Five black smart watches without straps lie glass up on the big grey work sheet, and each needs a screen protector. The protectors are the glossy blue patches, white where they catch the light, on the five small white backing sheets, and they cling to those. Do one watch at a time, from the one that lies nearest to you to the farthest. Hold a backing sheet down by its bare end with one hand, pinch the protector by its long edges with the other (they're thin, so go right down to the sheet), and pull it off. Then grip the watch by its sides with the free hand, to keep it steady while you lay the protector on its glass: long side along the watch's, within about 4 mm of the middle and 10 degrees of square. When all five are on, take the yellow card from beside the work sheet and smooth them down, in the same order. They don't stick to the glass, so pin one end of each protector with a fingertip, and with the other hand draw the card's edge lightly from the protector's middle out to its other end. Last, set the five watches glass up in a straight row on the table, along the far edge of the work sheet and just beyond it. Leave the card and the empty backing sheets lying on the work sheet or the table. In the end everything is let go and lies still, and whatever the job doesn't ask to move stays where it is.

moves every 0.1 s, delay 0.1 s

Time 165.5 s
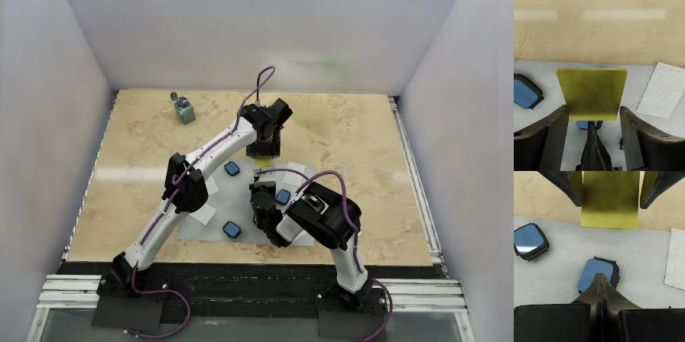C560 R505735376490521597600500510000 L508722393503593538600498499053

R506502498498498498500
R505501499
R504497501499499499500
R503493502501499501500
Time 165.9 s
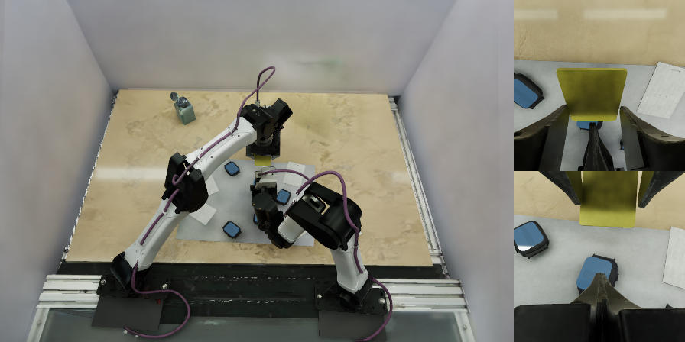C560 R505735375489521597599500511000 L507722393502593537600498499053

R502489504502500502500
R501485505503500503500
R499484507503500503500
R497482508503500504500
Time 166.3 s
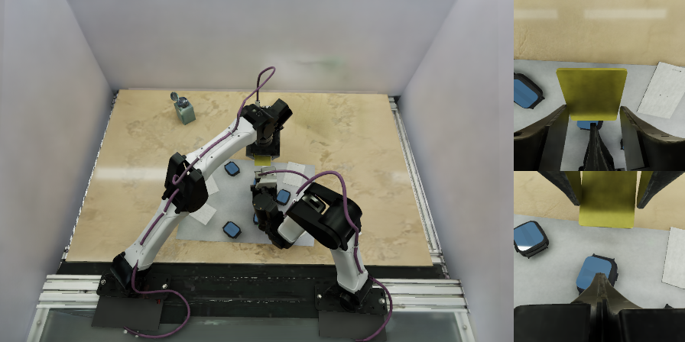C560 R506735375489520597599499511000 L507722393502593537600498499053

R497486507500499500500
R496489506496499495500
R491478509498498497500
R486466512500498500500
R490474509502499503500
R495487504503500504500
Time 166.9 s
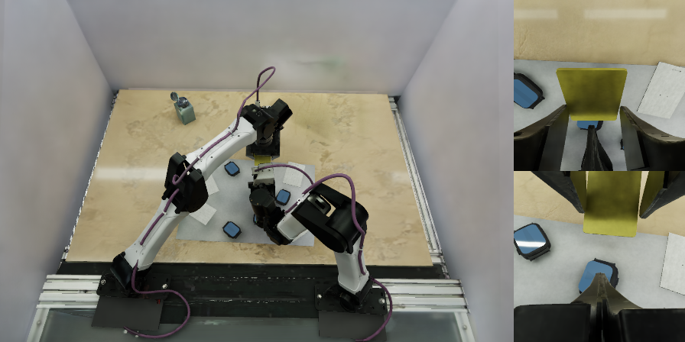C560 R505732376490523597599496511000 L507722393502593537600498499053

R499501501501501503500
R501508500501502503500
R502510500500502503500
R502508500501502503500
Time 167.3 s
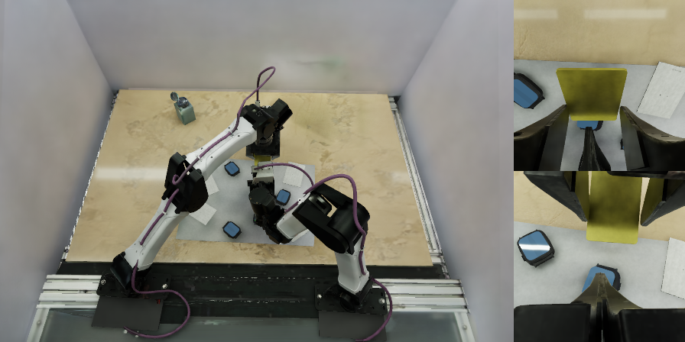C560 R504732377490522597599497511000 L507722393502593537600498499053

R500502501501501504500
R499497502502501505500
R499497501501501504500
R499498501501501504500
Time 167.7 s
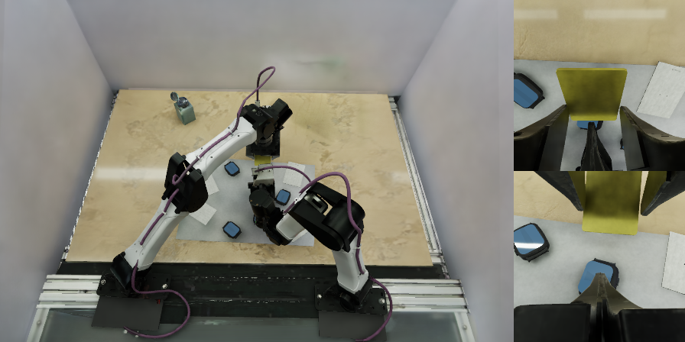C560 R505734376491522597599496510000 L507722393502593537600498499053

R499498501501501503500
R499498501501501503500
R499498501501501503500
R499499501501501503500
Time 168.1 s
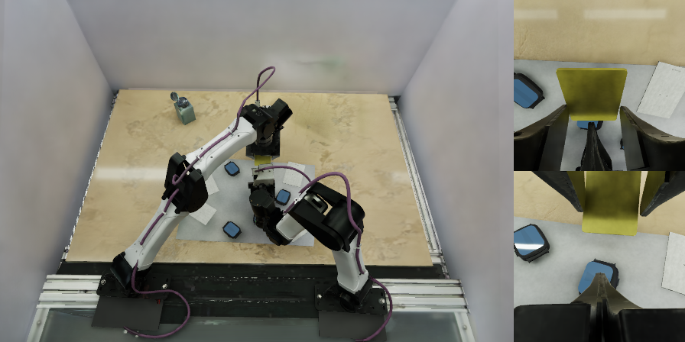C560 R505734376491522597599497510000 L507722393502593537600498499053

R499501501501500503500
R499504501
R499504500
R500503500
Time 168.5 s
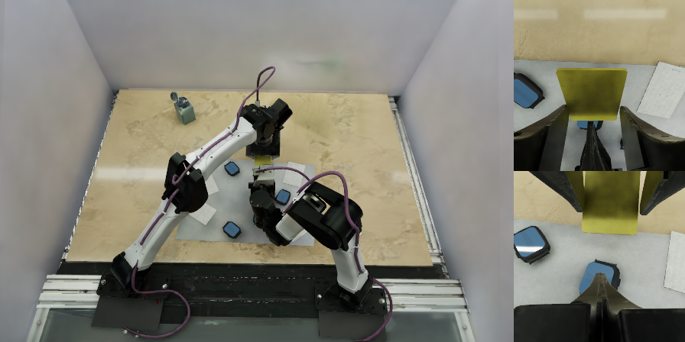C560 R505734377491521597600499510000 L507722393502593537600498499053

R500504499499500500500
R501506498498500498500
R502509497497499497500
R503512496496499496500
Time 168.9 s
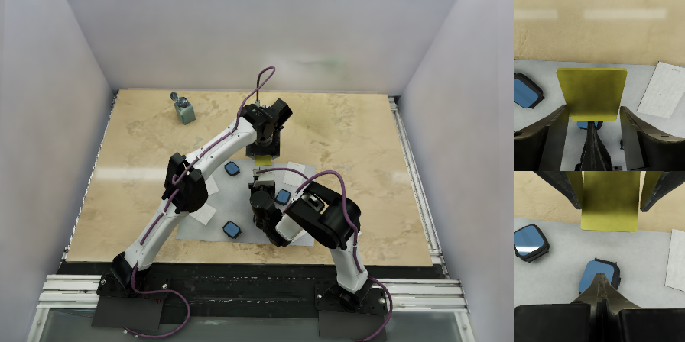C560 R505735377491521597600499509000 L507722393502593537600498499053

R503512496496499496500
R503512496496499496500
R503512496496499496500
R504511496496500496500
R505511496496500496500
R506511495497501496500
R507511495497501496500
R508511495497501495500
R507511495497501495500
R507511495497501495500
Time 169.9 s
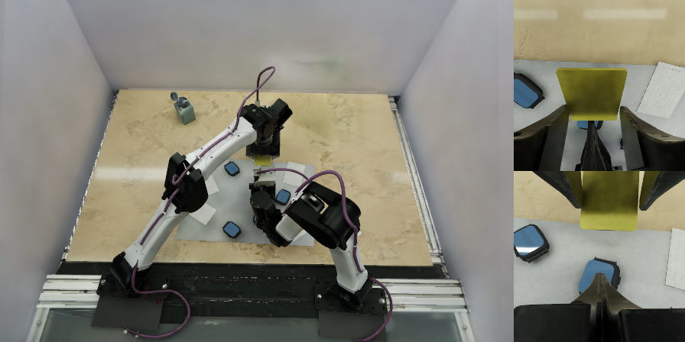C560 R505735376491521597600500509000 L507722393502593537600498499053

R507511495497501495500
R507511495497501495500
R507511496497501495500
R507510496497501495500
R506510496497501495500
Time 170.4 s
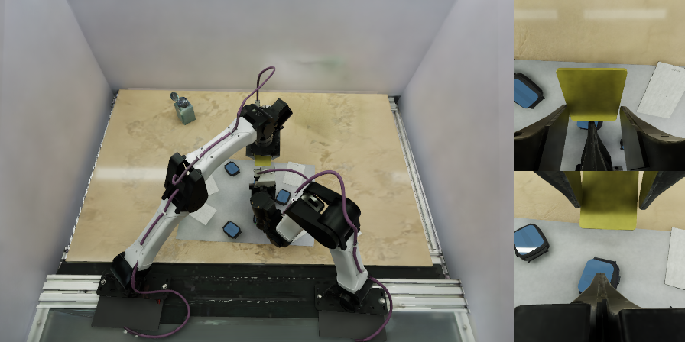C560 R505735376491521597600500509000 L507722393503593537600498499053

R506510496497501495500
R505502498499501497500
R503494501501502499500
R509493495498503496500
R515493490495505493500 L500499500
R513477474495503493500 L501494499501500498490
R509462460497501494500 L502488498501500496490
R490452472500495499500 L501484488499499495490
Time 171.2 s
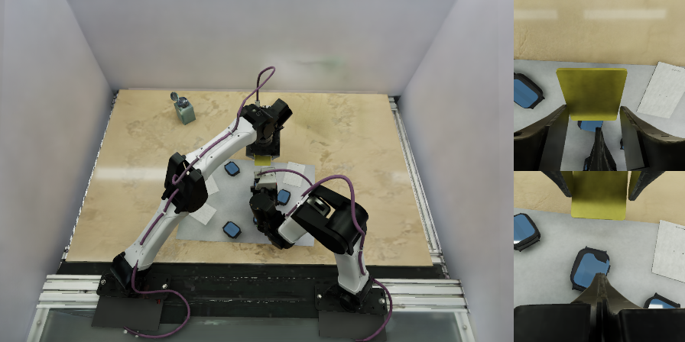C560 R509735371494526596599493508000 L507722392502593537600498499053

R472445494504491506500 L501479481498499494490
R474457529508495512500 L501488479498498495490
R478468550509499514500 L502497481498498497490
R486484545509501513500 L505517487498498500490
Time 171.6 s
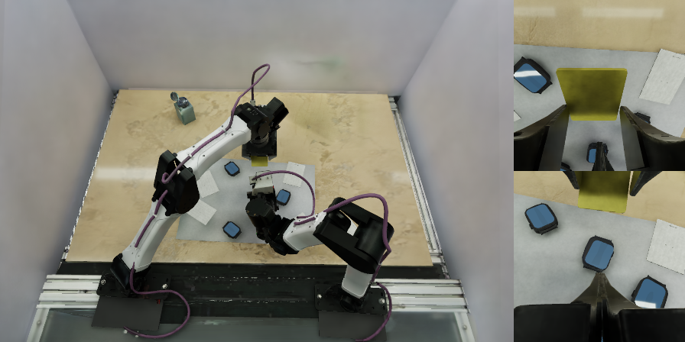C560 R506727366490528596599490513000 L505717388504593537600496500053

R490496531508501512500 L506533492498498503490
R488494515508499512500 L504537495497498504490
R485489509509498512500 L503534497498498504490
R485483508509498512500 L502529498498498503490
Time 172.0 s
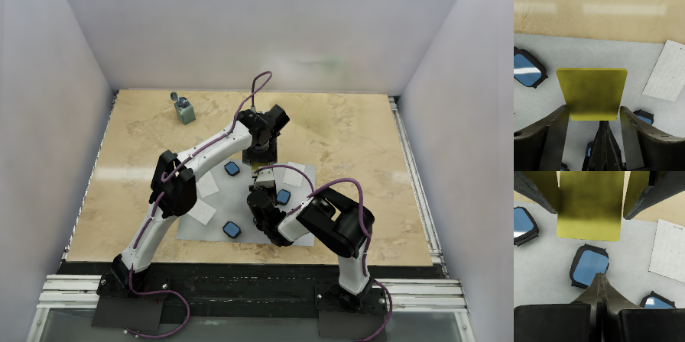C560 R508735372495529596599490508000 L505721385503593536600497501053

R485483508508498511500 L501529498498498504490
R486484508507498510500 L501527497497499504490
R486485508506497509500 L502525497498499503490
R486485508505497509500 L502525497497499503490
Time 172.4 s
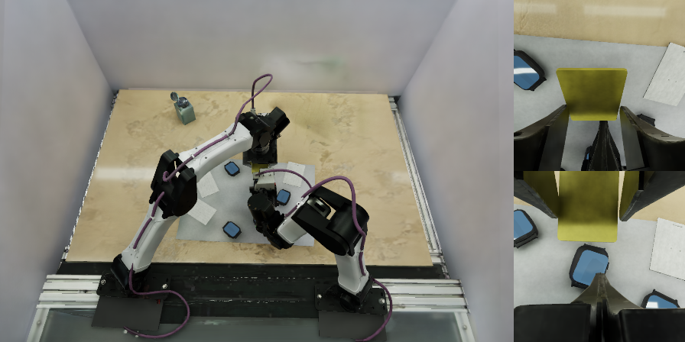C560 R508735372496526597600492506000 L505723385502593536600497502053

R486485508505497508500 L501525496497499504490
R486485508504496508500 L501521497497499504490
R486485508504496508500 L501521497497500504490
R486485508504496508500 L501521497497500503490
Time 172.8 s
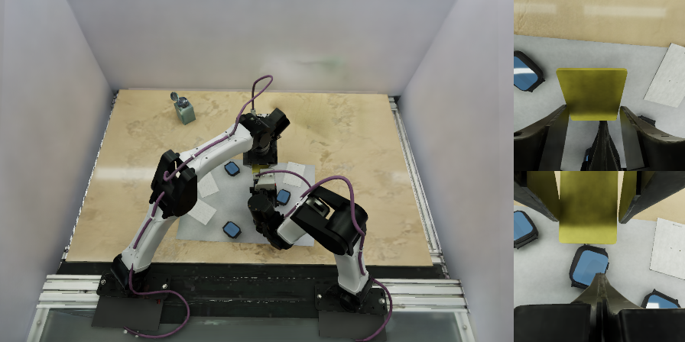C560 R508735372496525597600493506000 L505724385502593537600497502053

R486485508504496508500 L501521497497500503490
R486486508504496508500 L501519497497500503490
R486486507504496507500 L500514498498499502490
R490487506504498506500 L500506499
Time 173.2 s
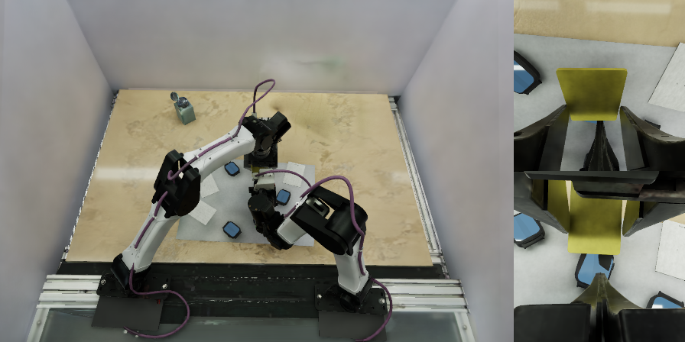C560 R506735372492525597599495509000 L505729384500594534600500502053

R495488506503501504500 L500498501
R499490505503502503500 L500495501
R502494503502502501500 L500496501
R504497501 L500496501
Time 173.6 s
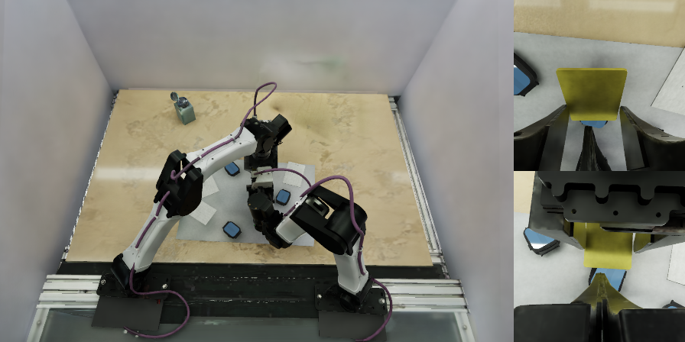C560 R503732373488522597599500512000 L505730384499594533600501503053

R504499501 L500496501
R504500500 L500496501
R504500500 L500496501
R504500500 L500496501
R503500500 L500496500
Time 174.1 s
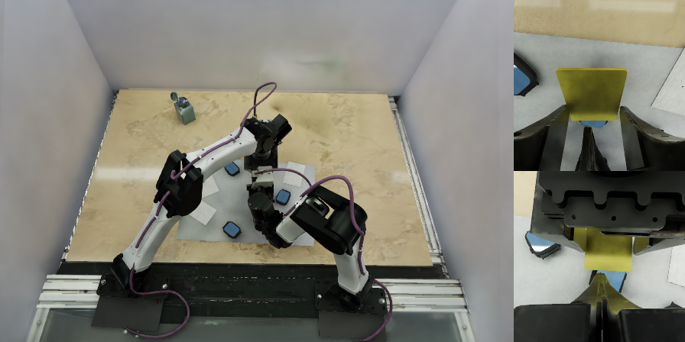C560 R503732374489521597599500511000 L505730384499594533600501503053

R503500500 L500496500
R502500499 L500496501
L500497500
L500497500
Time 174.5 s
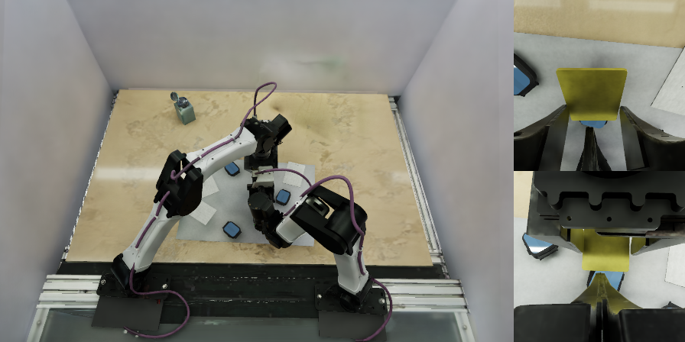C560 R503732374490521597599500510000 L505730384499594534600500503053

L500497500
L500497500
L500497500
L500497500
L500497500
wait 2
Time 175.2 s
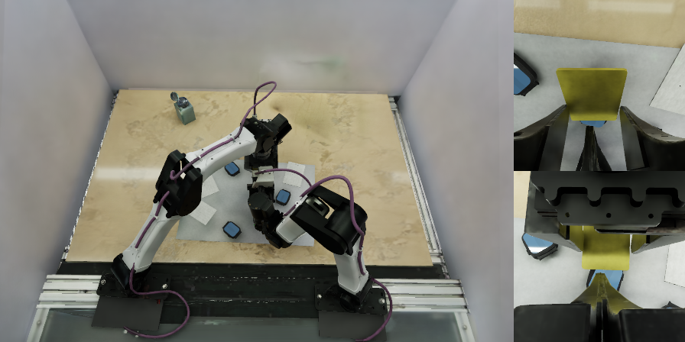C560 R503732374490521597599500510000 L506729384499594534600500503053

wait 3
L498497502500501501490
L497493505499501502490
L499487511500501501490
L501483517501501499490
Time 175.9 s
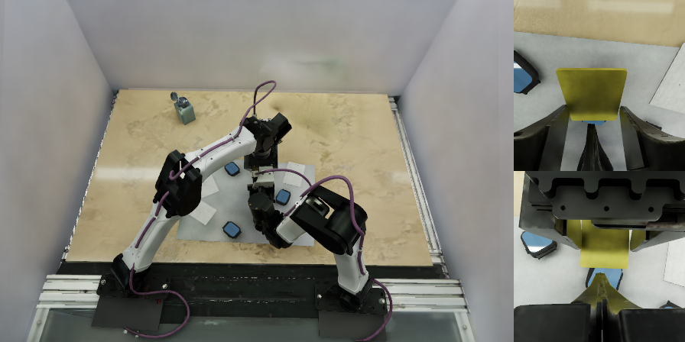C560 R504732374490521597599500510000 L506727385500594535600499503053

L502493518501501500490
L497508515499501503490
L495519510496501504490
L496521507496501505490
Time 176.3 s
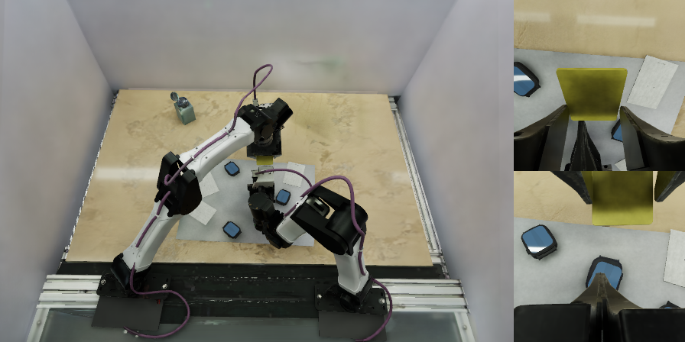C560 R504732374490521597599500510000 L509717390505591541600493503053

L497518506497501504490
L498516506498501503490
L497518504497502503490
L496518503497501503490
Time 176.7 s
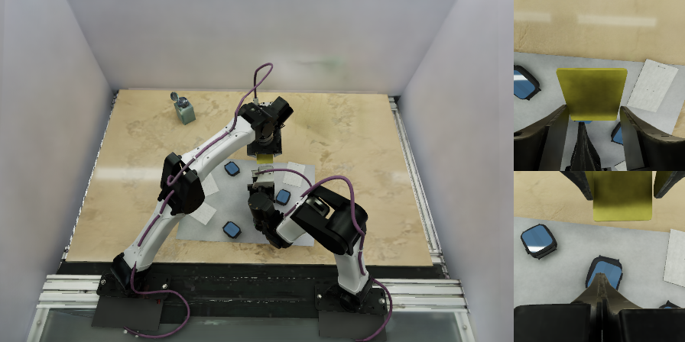C560 R504732374490521597599499510000 L509717391505591541600493503053

L496518503497501503490
L497519503497501503490
L497518503497501503490
L497518503497501503490
L498514501497501502490
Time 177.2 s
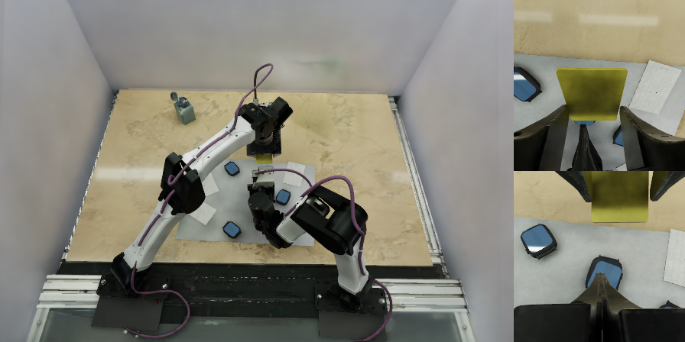C560 R504732374490521597599499510000 L508719392504592540600495503053

L500506500
L502497499
L503494499
L502497499
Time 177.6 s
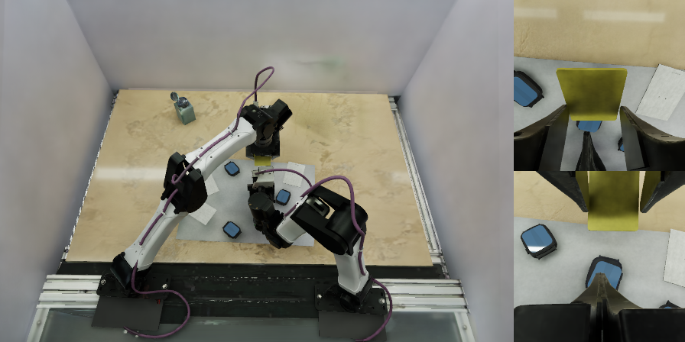C560 R504732374490521597599499510000 L507722393502592538600497502053

L501499498
L501499498
hold
hold
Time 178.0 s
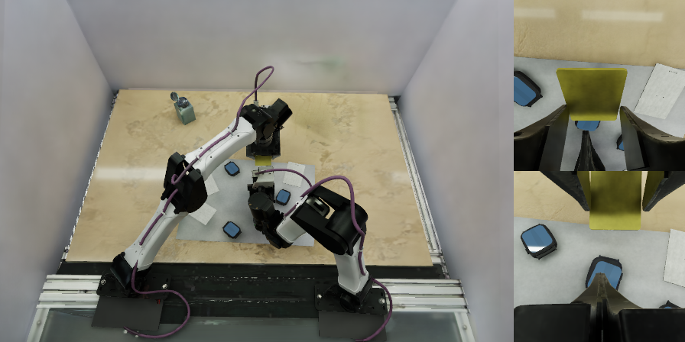C560 R504732374490521597599499510000 L508722392503593538600496502053

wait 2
R498497504498498498500
R496493507497496496500
R496484512499497498500
R496474518502498501500
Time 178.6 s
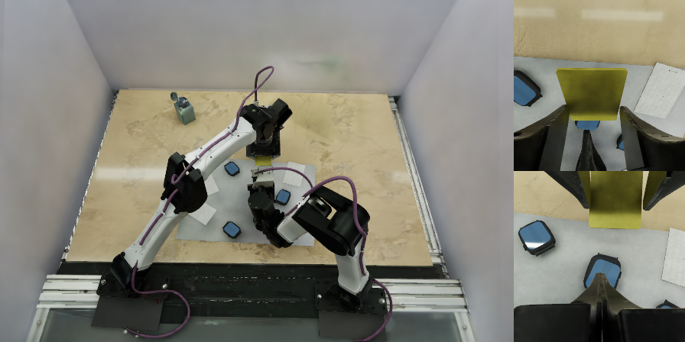C560 R504732374490523597599497511000 L508722392503593538600496502053

R497485514503500503500
R500500507502501503500
R499512501
R499517499
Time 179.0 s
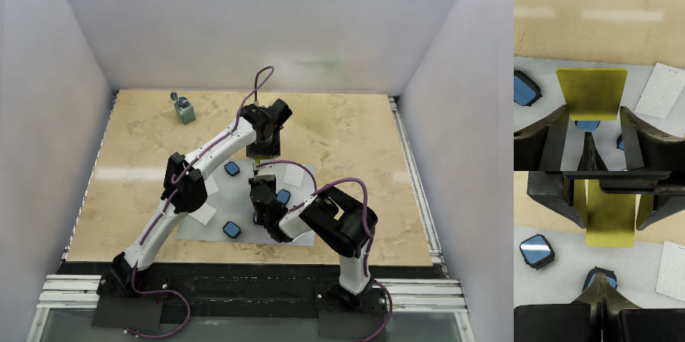C560 R505728377490522597599498511000 L508722392503593538600496502053

R500518498
R501516498
R500509500501501503500
R499506501501502503500
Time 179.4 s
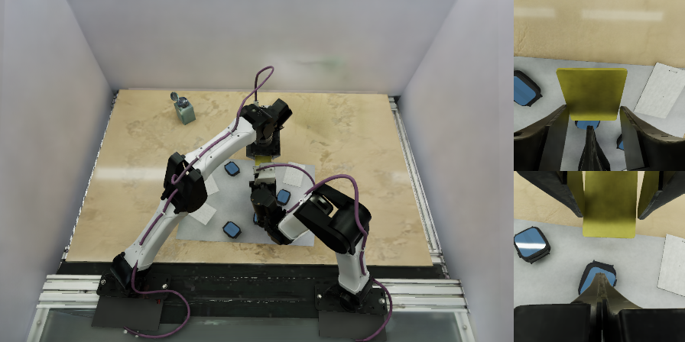C560 R505732376490522597599497511000 L508722392503593538600496502053

R499507501
R500508501
R500508501
R500506501
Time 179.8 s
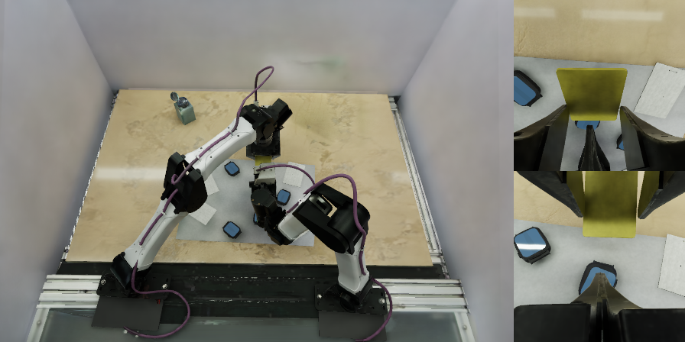C560 R505732376490522597599498511000 L508722392503593538600496502053

R500505501
R500505501
R500504501
R499502501
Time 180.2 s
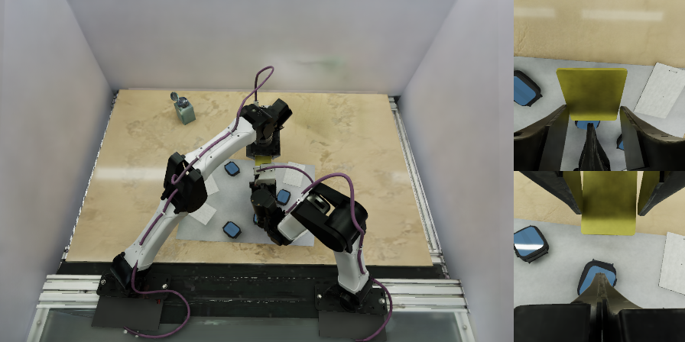C560 R506733376491522597599498510000 L508722392503593538600496502053

R498499501
R498498501
R498499501
R498499500
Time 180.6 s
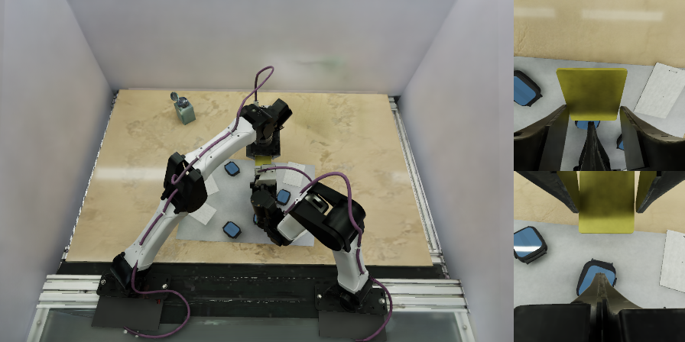C560 R506734376492522597600499509000 L508722392503593538600496502053

hold
R498499500
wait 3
R498502501
R497506500500499500500
R499510498499499498500
R501512497498498497500
R500509498498497498500
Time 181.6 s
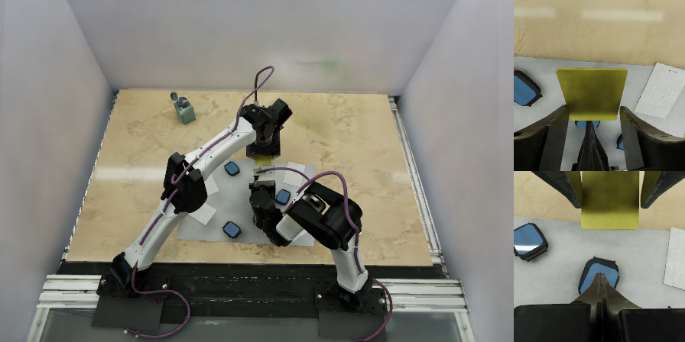C560 R505735376492522597600499509000 L508722392503593538600496502053

R498509498497494497500
R496509500497490497500
R494509501497487496500
R493510502497485496500
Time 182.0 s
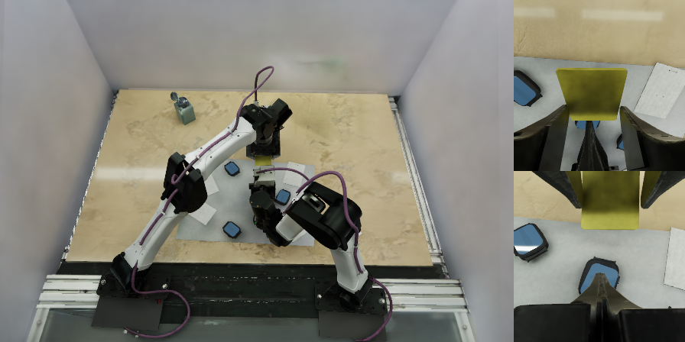C560 R505735376491522597600499510000 L508722392503593538600496502053

R496511503497485496500
R500511503497488496500
R503512501497491496500
R503510499497493496500
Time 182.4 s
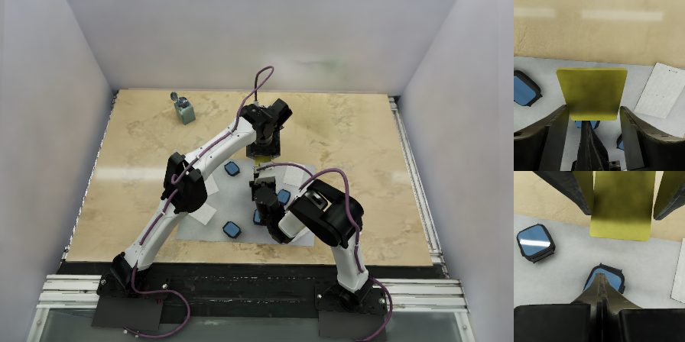C560 R503735379482522596598500519000 L508722392503593538600496502053

R503509498498495496500
R503504498500496498500
R502499500501496499500
R501495501502497500500
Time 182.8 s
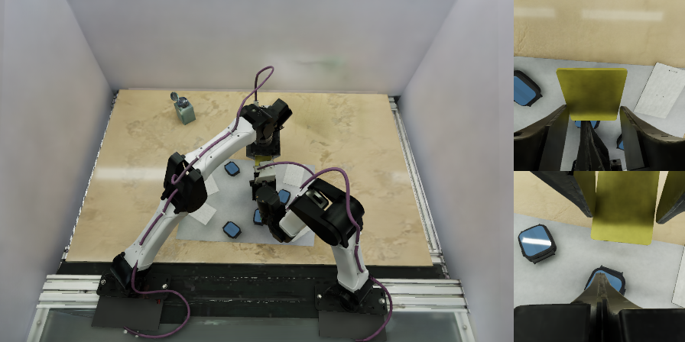C560 R503735379480522596598500521000 L508722392503593538600496502053

R500492502503497501500
R500488502504498502500
R499484503504498502500
R505490500500503498500
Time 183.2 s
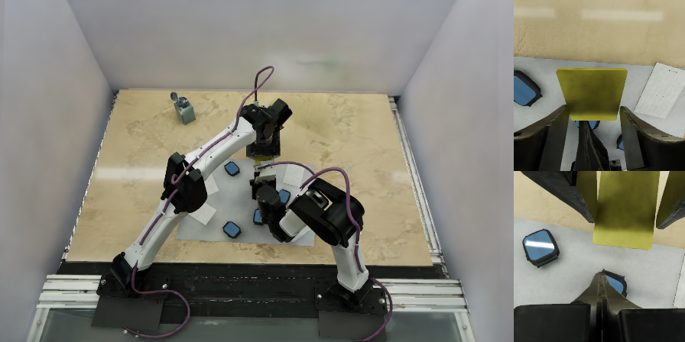C560 R503734380479520596598501521000 L508722392503593538600496502053

R511495498496509494500
R507483496497510496500
R501470496500510499500
R499477494501507502500
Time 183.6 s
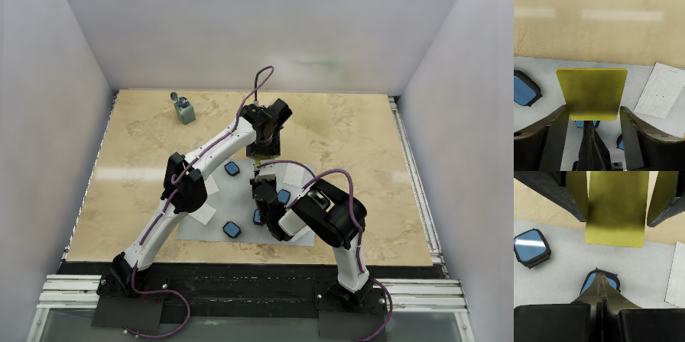C560 R504733379486522596599498515000 L508722392503593538600496502053

R502493493501505502500
R508510494499504500500
R509518494498503499500
R508519494
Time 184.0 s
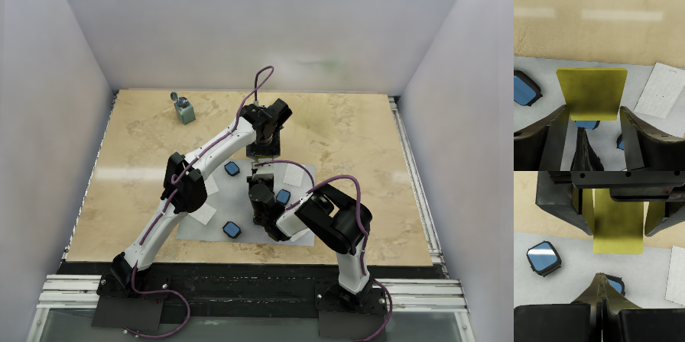C560 R503728379489520597599501511000 L508722392503593538600496502053

R507516493
R507511494
R506507495
R505507495
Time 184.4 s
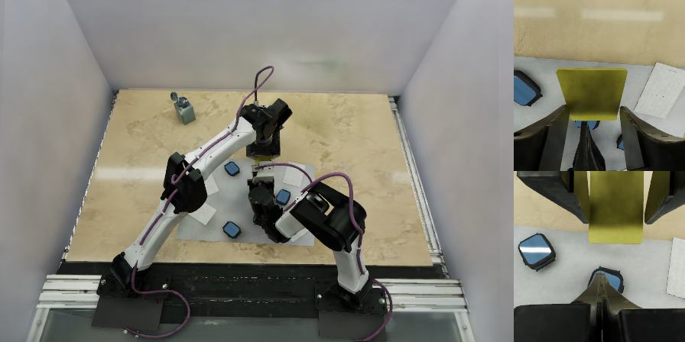C560 R503732378490521597600500510000 L508722392503593538600496502053

R505507495
R506507495
R506507495
R506507495
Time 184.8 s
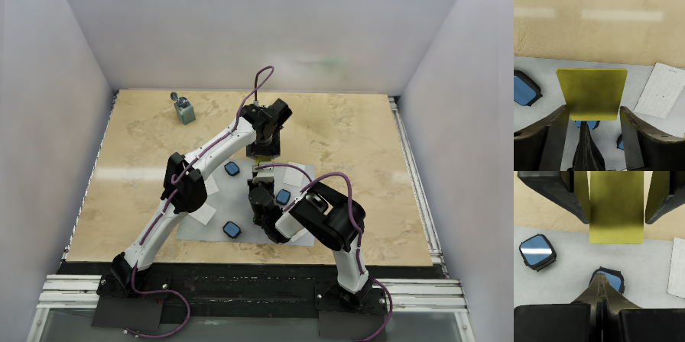C560 R503732378490520597600501510000 L508722392503593538600496502053

R505506496
R503503498
hold
hold
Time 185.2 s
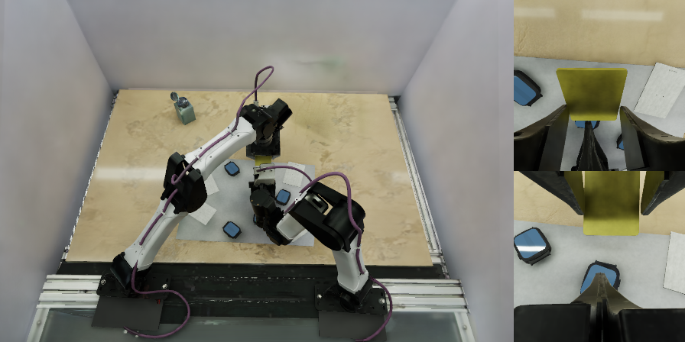C560 R505733377491521597600500510000 L508722392503593538600496502053

hold
R499503500
R499507500
R500511499499500498500
R501512497498499497500
R499507498498497497500
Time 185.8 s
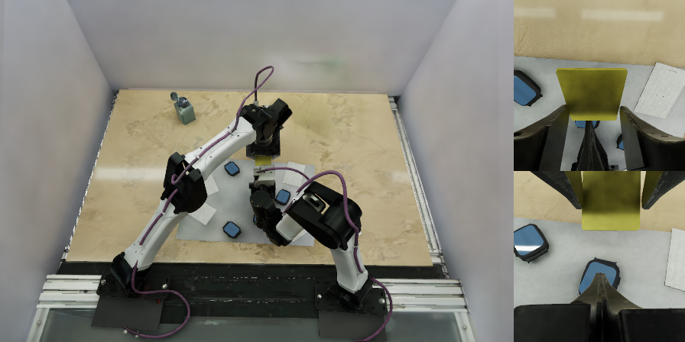C560 R505735377491521597600500509000 L508722392503593538600496502053

R498507499497495497500
R496504500498491497500
R495501500499487497500
R498502500498486497500
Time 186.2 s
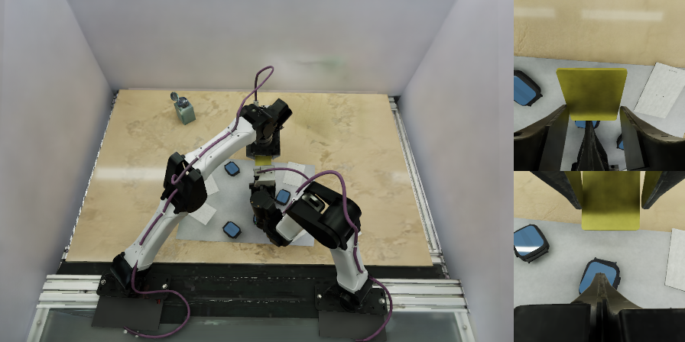C560 R505735377490521597599500510000 L508722392503593538600496502053

R502503502498486496500
R505503502497489496500
R507504503497492495500
R506503503498495495500
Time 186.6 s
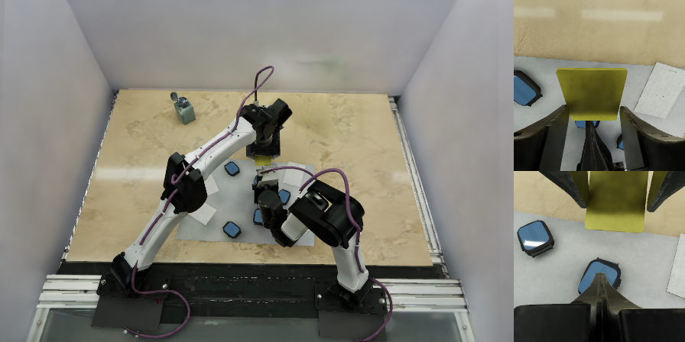C560 R505735377480521596598502520000 L508722392503593538600496502053

R506501503499497495500
R505497504500498496500
R504492506502499498500
R502488507503499499500
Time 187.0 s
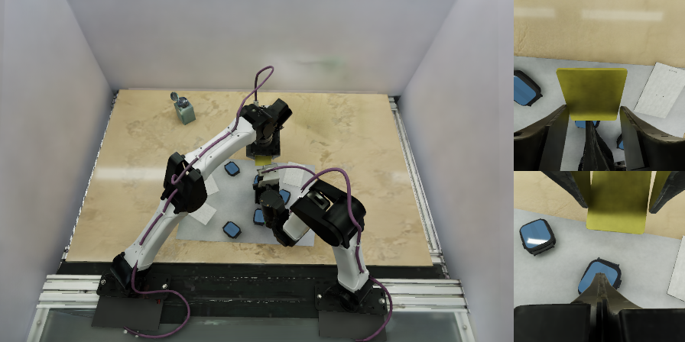C560 R505735377478521595597502522000 L508722392503593538600496502053

R502484508504499500500
R499482509504499501500
R495480509505499501500
R500486506500504497500
